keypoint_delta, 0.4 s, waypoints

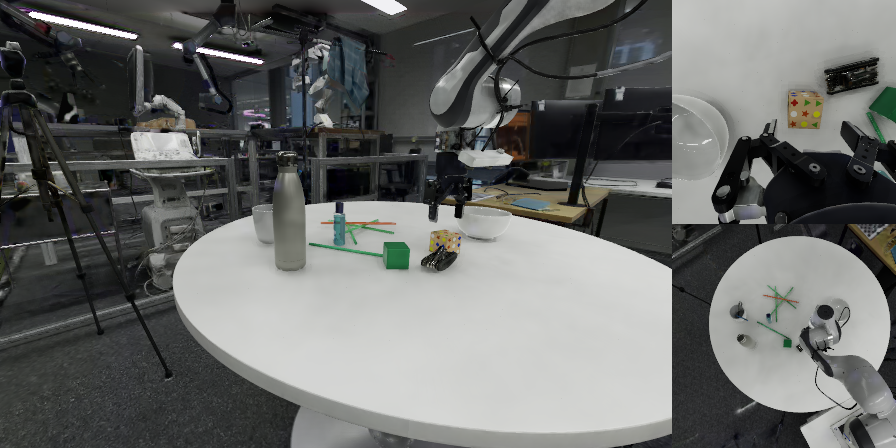R 279 185 730, 0 100 -1, -87 -1 -49, 88. Camera 270, 0 26 97, 100 -1 0

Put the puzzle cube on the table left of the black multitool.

R501557496500499502500501503
